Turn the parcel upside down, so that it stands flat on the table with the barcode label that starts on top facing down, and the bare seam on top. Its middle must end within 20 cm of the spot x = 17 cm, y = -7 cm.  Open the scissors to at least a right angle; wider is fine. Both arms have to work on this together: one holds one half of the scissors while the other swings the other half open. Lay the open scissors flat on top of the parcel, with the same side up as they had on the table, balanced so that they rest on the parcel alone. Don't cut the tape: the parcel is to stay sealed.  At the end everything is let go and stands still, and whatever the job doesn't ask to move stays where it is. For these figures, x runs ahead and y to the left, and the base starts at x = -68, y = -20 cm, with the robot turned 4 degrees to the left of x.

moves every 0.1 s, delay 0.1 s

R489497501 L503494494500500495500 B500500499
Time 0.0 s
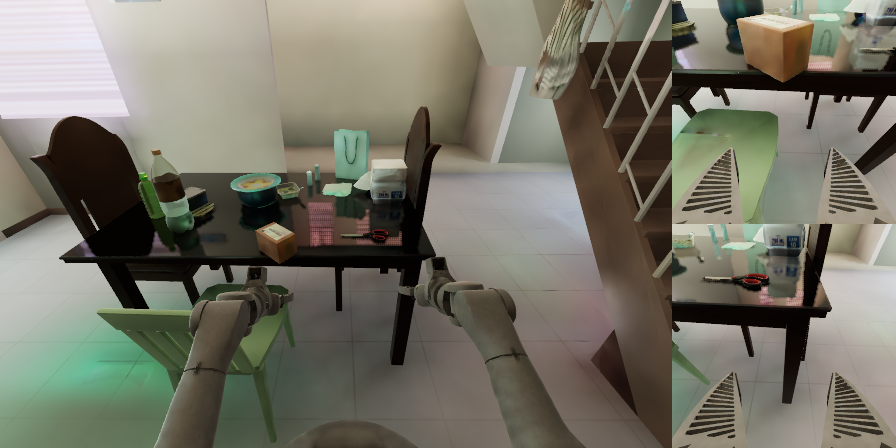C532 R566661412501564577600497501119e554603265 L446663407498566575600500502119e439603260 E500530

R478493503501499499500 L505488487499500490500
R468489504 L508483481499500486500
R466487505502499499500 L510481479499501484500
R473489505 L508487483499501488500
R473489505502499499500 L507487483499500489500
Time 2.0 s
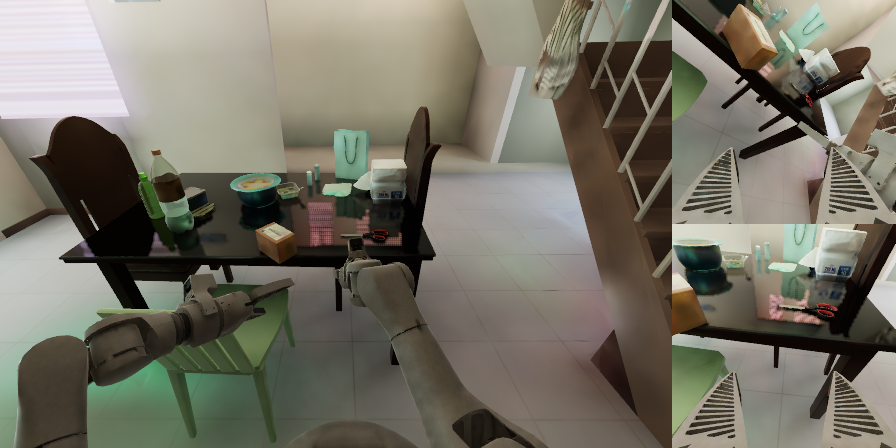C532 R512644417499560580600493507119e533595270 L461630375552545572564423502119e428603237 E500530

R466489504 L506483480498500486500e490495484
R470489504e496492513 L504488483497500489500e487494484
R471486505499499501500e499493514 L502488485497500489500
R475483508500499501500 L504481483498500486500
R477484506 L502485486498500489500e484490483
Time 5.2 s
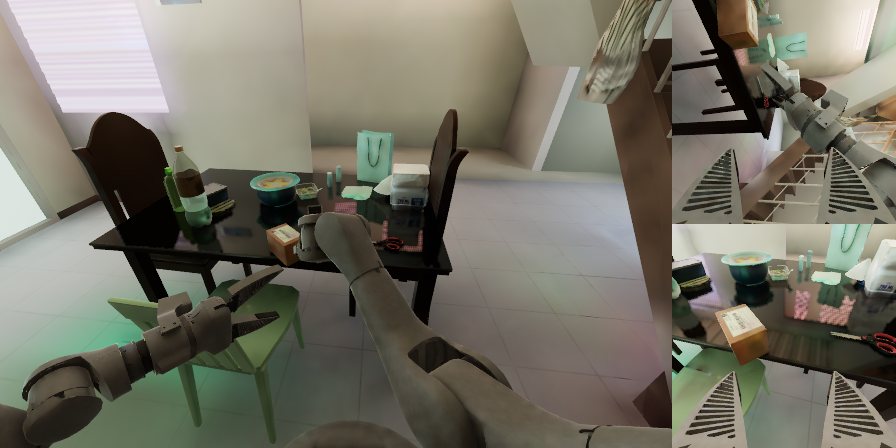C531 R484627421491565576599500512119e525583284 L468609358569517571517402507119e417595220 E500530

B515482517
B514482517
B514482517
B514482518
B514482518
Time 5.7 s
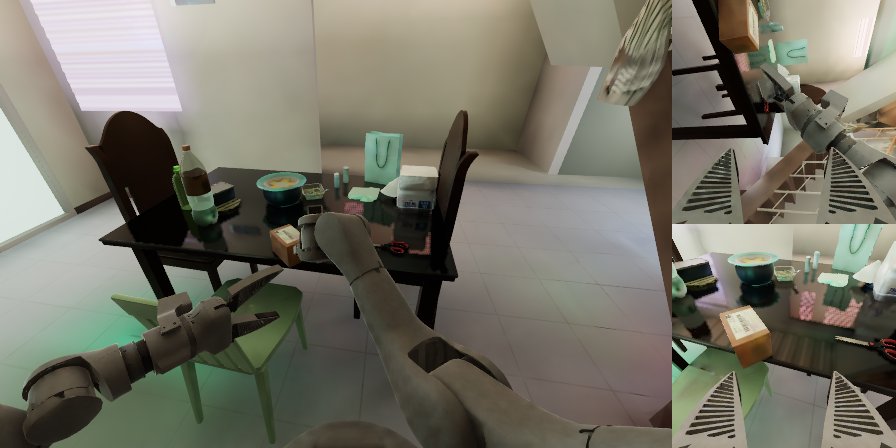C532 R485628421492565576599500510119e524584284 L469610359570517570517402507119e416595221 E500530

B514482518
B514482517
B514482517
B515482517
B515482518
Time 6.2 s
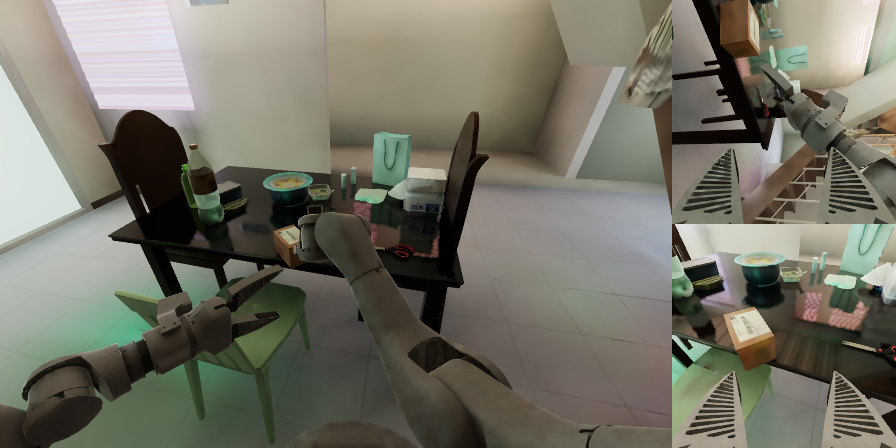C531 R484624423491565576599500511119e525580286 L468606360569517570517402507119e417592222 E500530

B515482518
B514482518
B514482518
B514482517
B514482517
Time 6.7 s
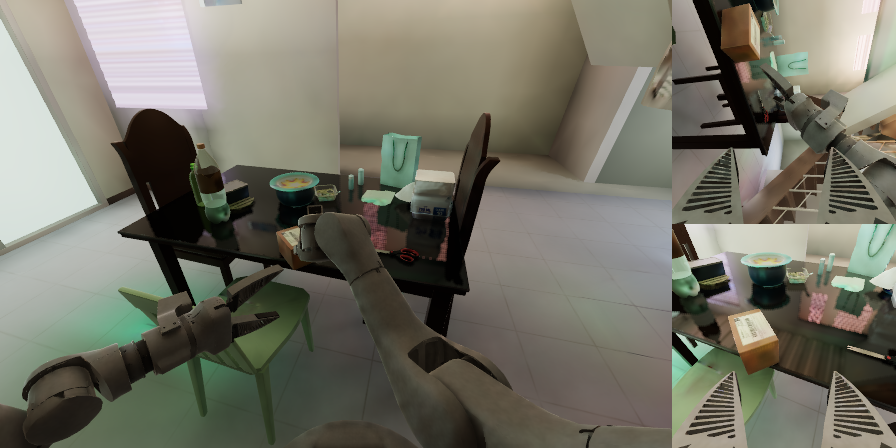C531 R481630416492565576599500511119e521586280 L465612354569517570517402507119e413598216 E500530

B514482517
B514482518
B514482518
B514482518
B514482517
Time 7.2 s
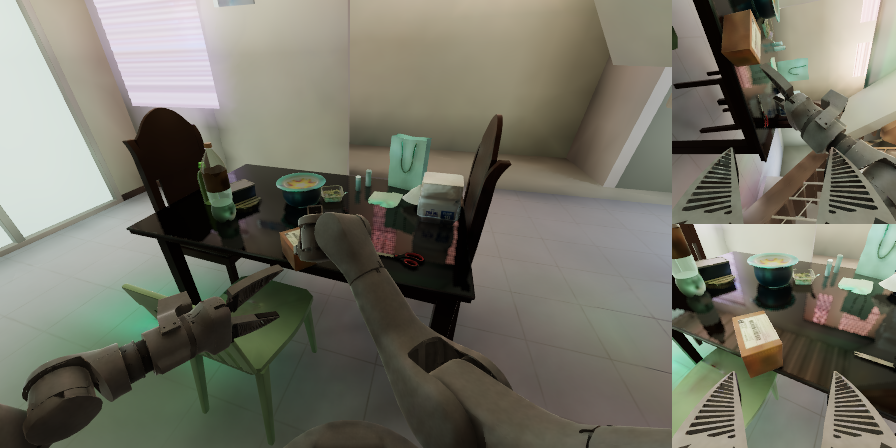C532 R483629421491565576599500513119e526585286 L468611359568517571517402507119e418597220 E500530

B514482517
B514482517
B514482517
B514481518
B514481518
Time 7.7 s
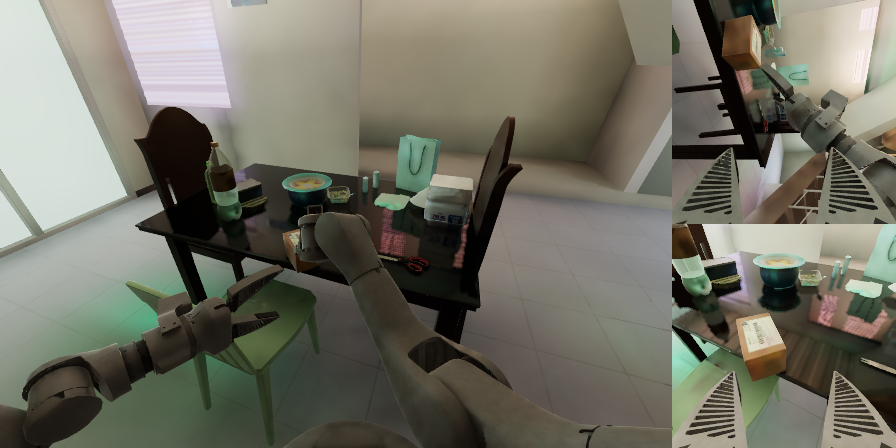C531 R482625422491565576599500512119e523581286 L466607360569517571517402507119e416593221 E500530

B514481518
B514482518
B514482517
B514482517
B514482517
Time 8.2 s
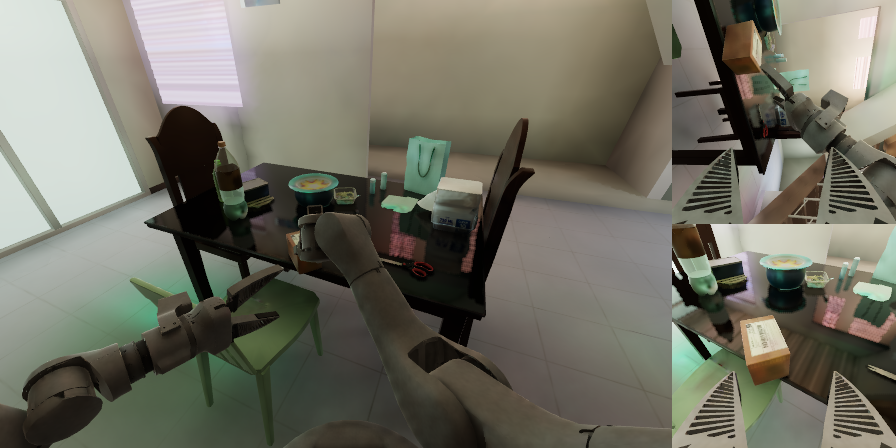C531 R479625420492565576599500511119e520581283 L464607358569517570517402507119e412592219 E500530

B514482517
B514482518
B514481518
B514481518
B514481518
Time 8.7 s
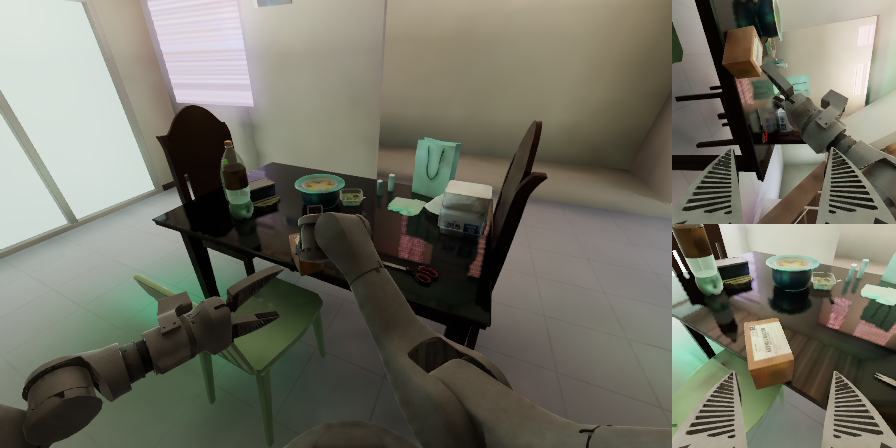C531 R483626421491565576599500512119e525582285 L468608359569517571517402507119e417593220 E500530

B514481517
B513482517
B513482517
B513482517
B513482518
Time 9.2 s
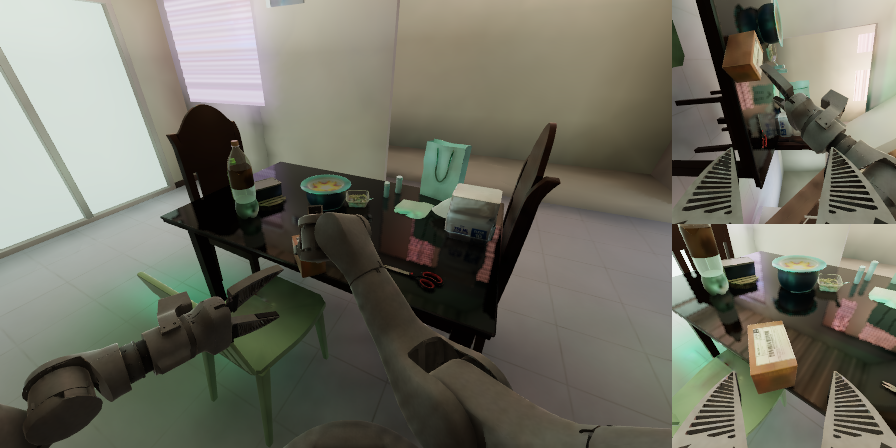C530 R486627426491565576599500512119e528583290 L471609363569517571517402507119e420594225 E500530

B514482518
B514482518
B514482518
B514481517
B514481517
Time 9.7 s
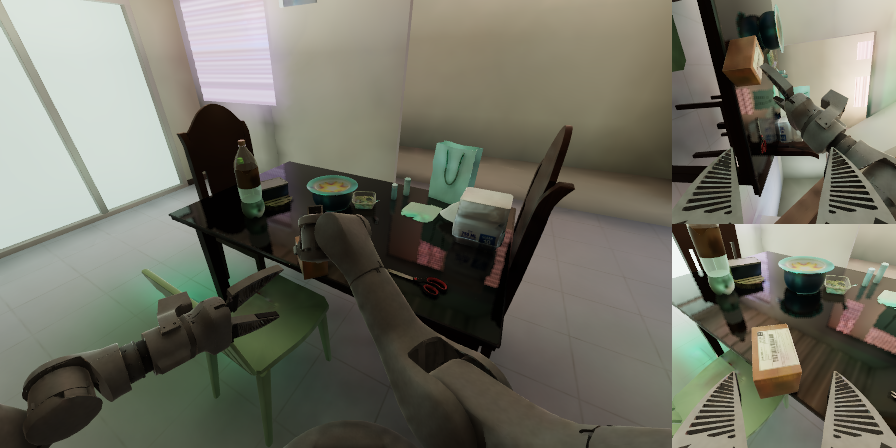C531 R481626423492565576599500511119e522582286 L466608361569517570517402507119e414593222 E500530

B513481517
B513481517
B513482518
B513482518
B514482518
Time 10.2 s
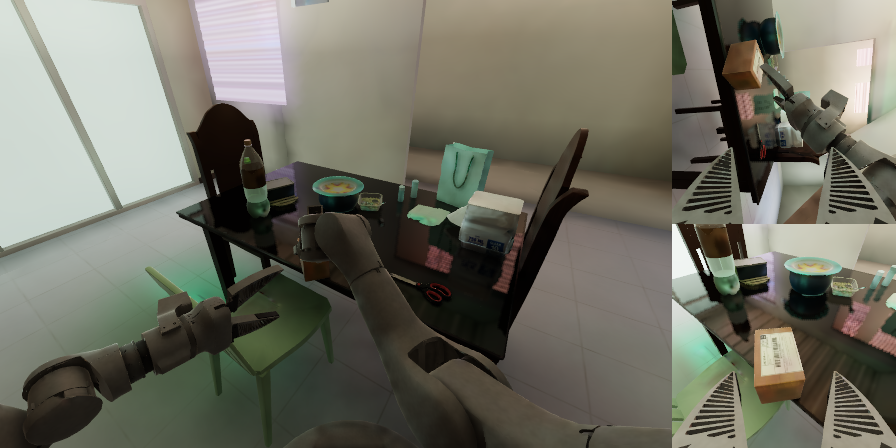C531 R484623420491565576599500512119e525579284 L468605358569517571517402507119e418591220 E500530

B514482518
B514481517
B514481517
B513481517
B513481517
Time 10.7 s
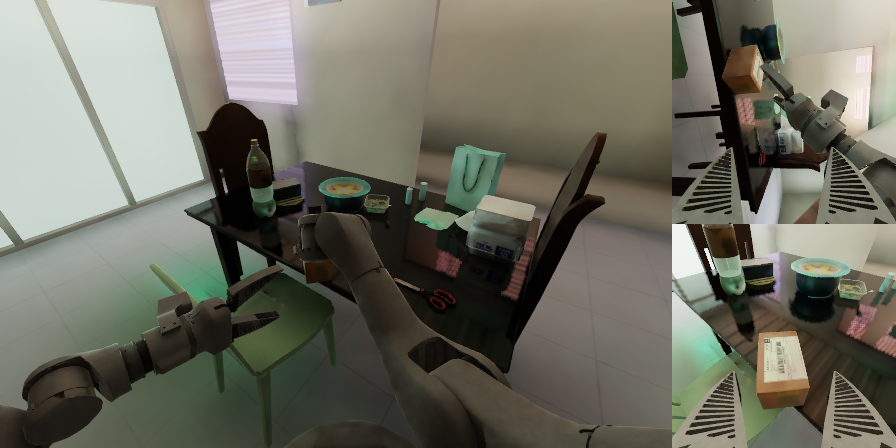C531 R483626423491565576599500512119e524582287 L467608361569517571517402507119e416594222 E500530

B513482518
B513482518
B513482518
B513482518
B513481517
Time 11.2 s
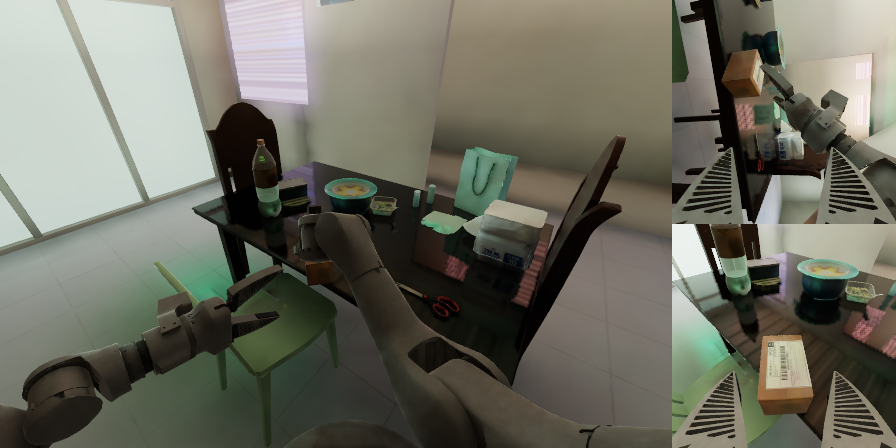C530 R484626422492565576599500511119e525582286 L468608360569517570517402507119e417594222 E500530

B513481517
B513481517
B514481517
B514482517
B513482518
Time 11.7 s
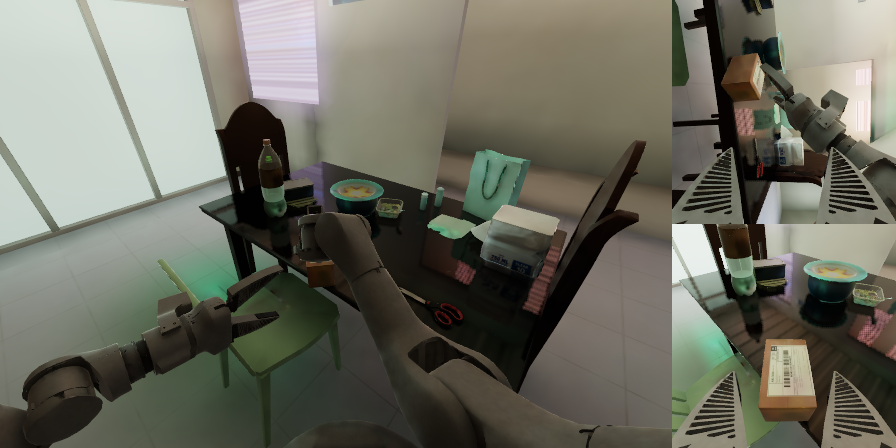C531 R483623422492565576599500511119e523579285 L467605360569517570517402507119e414591221 E500530

B513482518
B513482518
B513481518
B510485512
B507489507
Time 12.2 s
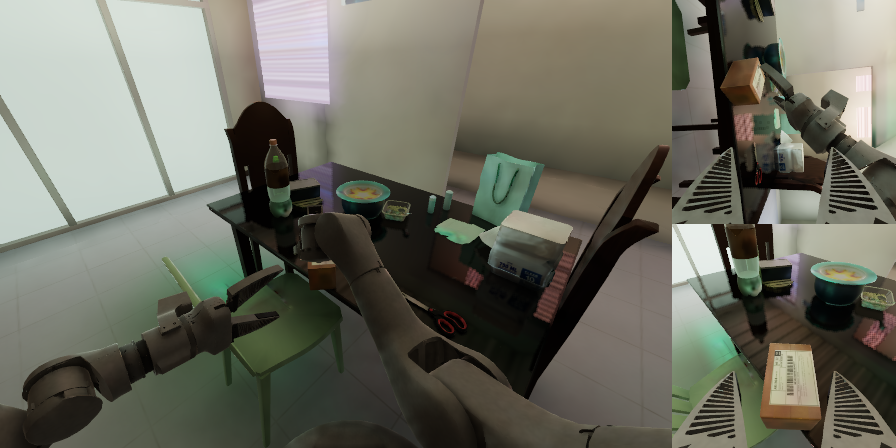C530 R484621424493565576600500509119e521577287 L467603362571517569517402507119e412589225 E500530

B504493503
hold
hold
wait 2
R503508505500502500500
R505516510500504500500
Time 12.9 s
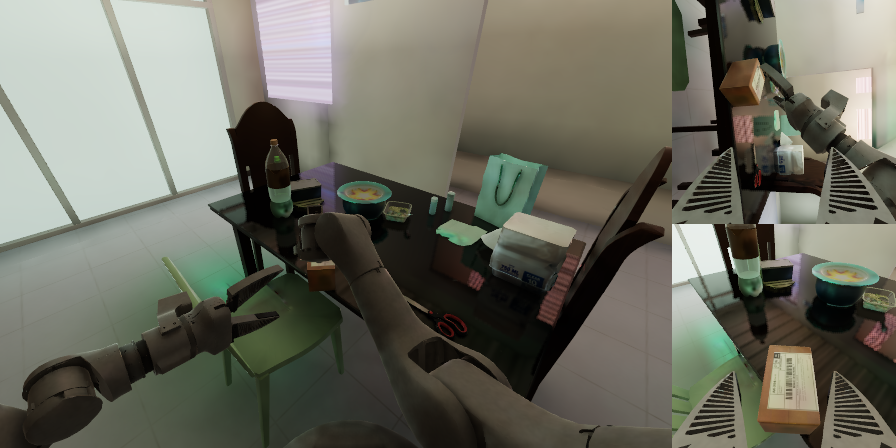C531 R484628417491565576599500511119e526584282 L469610355569517571517402507119e418596216 E500530

R506519515500503500500
R504516516500502500500e511498514
R504512515e512498515
R507509514
R504504509
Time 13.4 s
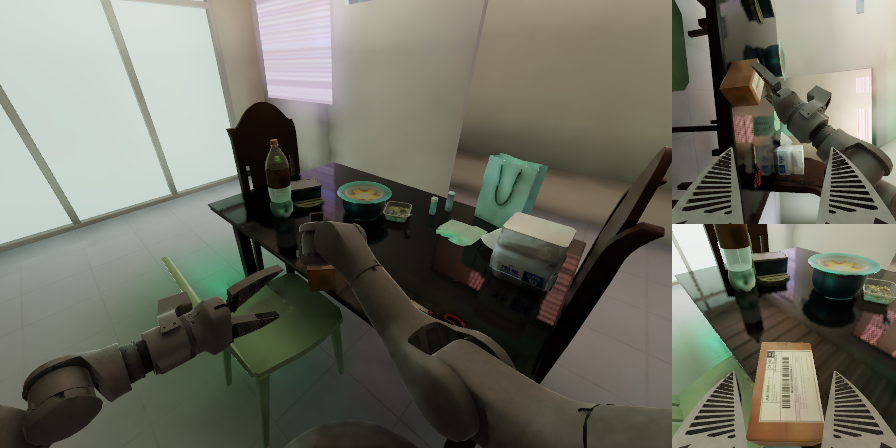C531 R486637423494565575600500508119e528582286 L469610355569517571517402507119e418596216 E500530

R499503506
R498504507
R499504507e508499508
R499503506e509500508
R505502508
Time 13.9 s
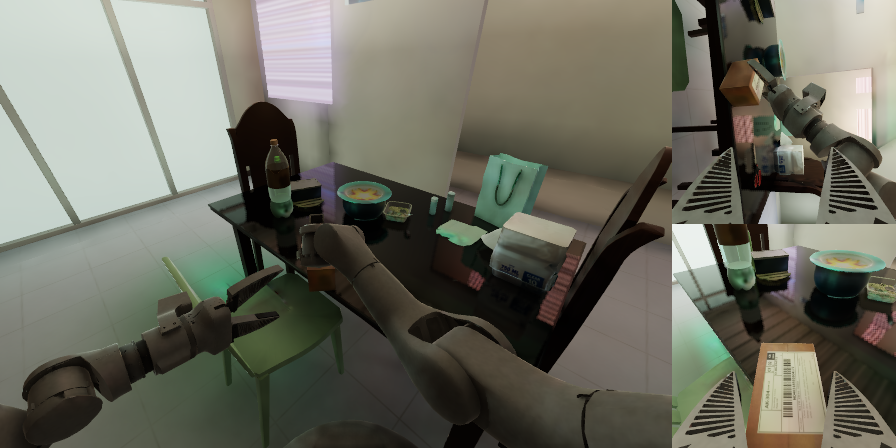C531 R485639426494566575600501508119e529581289 L469610355569517571517402507119e418596216 E500530

R503502507
R500502505
R499502504
R498501503
R498500502e505501503
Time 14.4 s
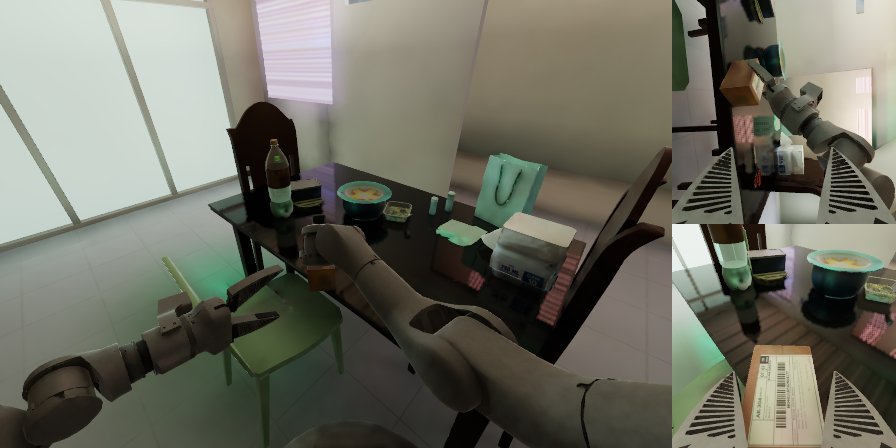C531 R486641428495565575600500507119e530580291 L469610355569517571517402507119e418596216 E500530

R498499501e505502502
R504498503
R502499501
R502499501
hold
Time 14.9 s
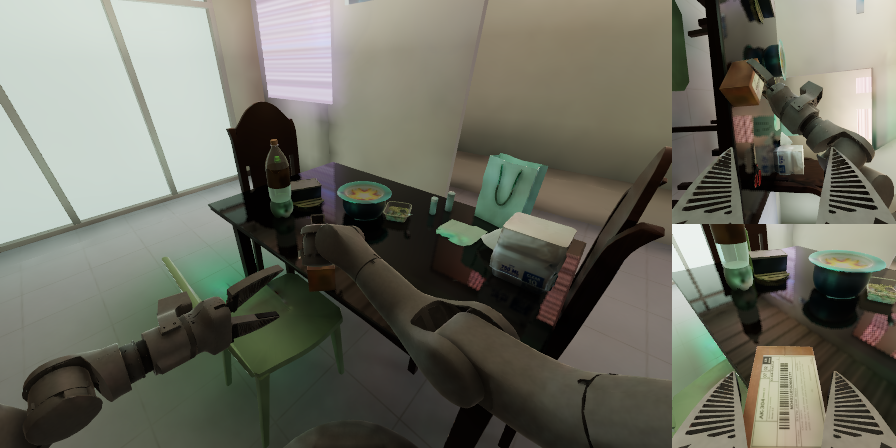C531 R485640428494565576600500508119e531580292 L469610355569517571517402507119e418596216 E500530

hold
hold
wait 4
R499500500500501500495
R499500500500501500495
R499501499500500500489
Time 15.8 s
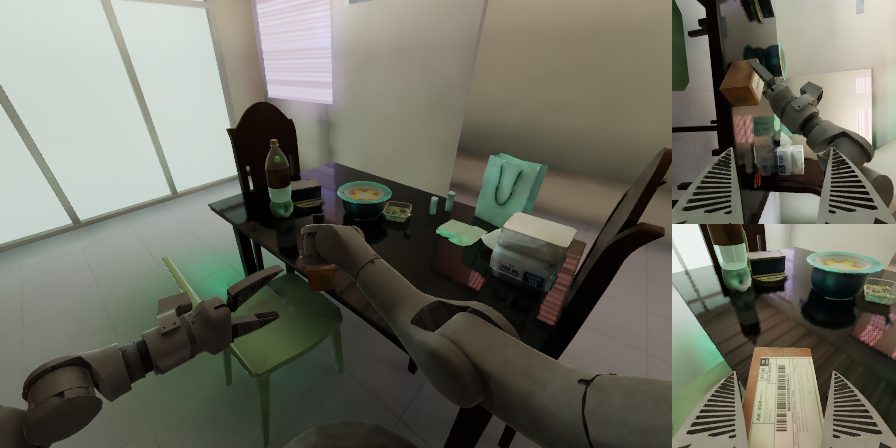C531 R486640429495565576600500507115e531580292 L469610355569517571517402507119e418596216 E500530

R500499500500500500489
R500500500500500500489
R500501500500500500489
R500501499500500500489
R500501500500500500489
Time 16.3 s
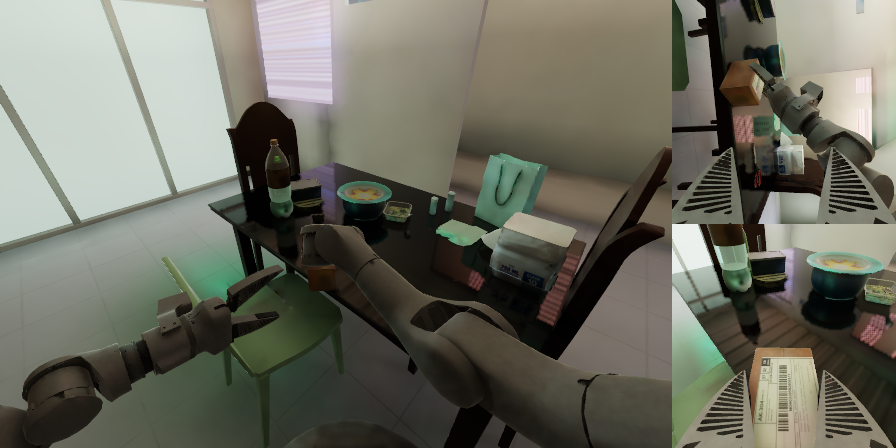C531 R486640429495565576600500507092e531580292 L469610355569517571517402507119e418596216 E500530

R500501500500500500489
R500501500500500500489
R500500500500500500489
R500500500500500500495
R500500500500500500495
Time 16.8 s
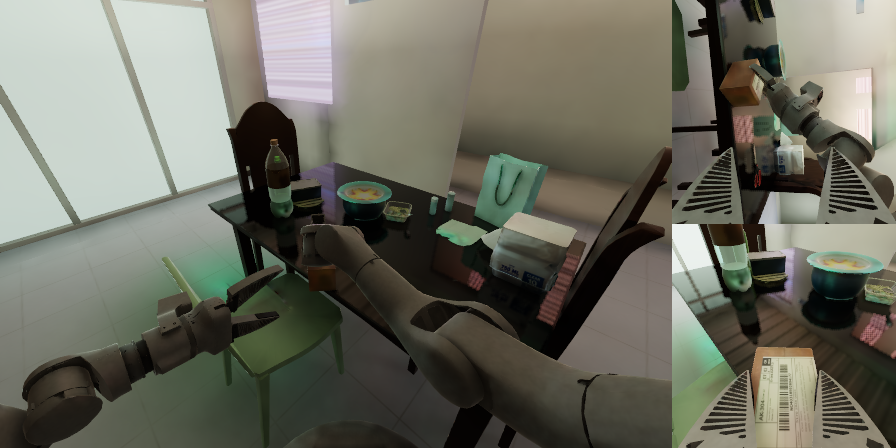C531 R486640429495565576600500507085e531580292 L469610355569517571517402507119e418596216 E500530

R500494500500500500495
R500487500500500500505
R500479500
R499475500
R499476501
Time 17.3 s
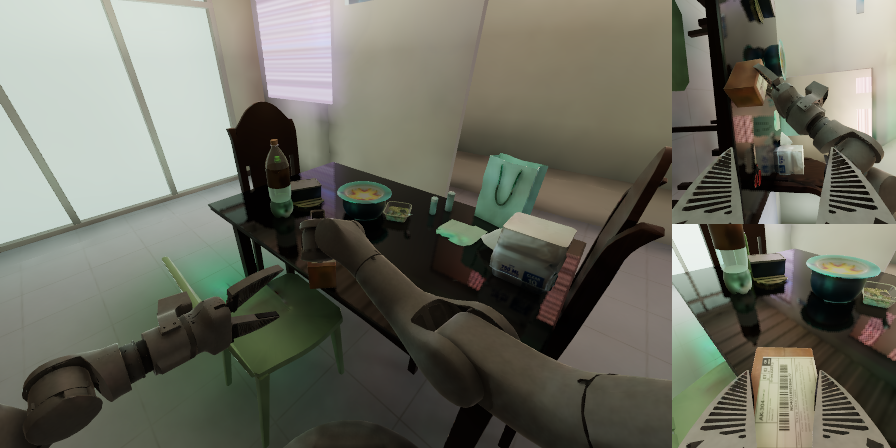C531 R486636428495565576600499507085e531579292 L469610355569517571517402507119e418596216 E500530

R498477502
R499485502
R499492501e504500503
R500496501e504501503
R502495503
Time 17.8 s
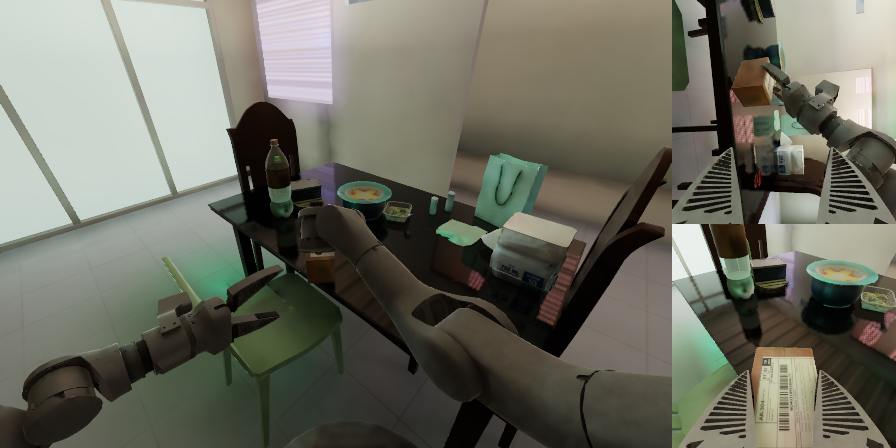C531 R485631428495566575600500507085e531579293 L469610355569517571517402507119e418596216 E500530

R501495503
R500495502
R500496502
R500498502
hold
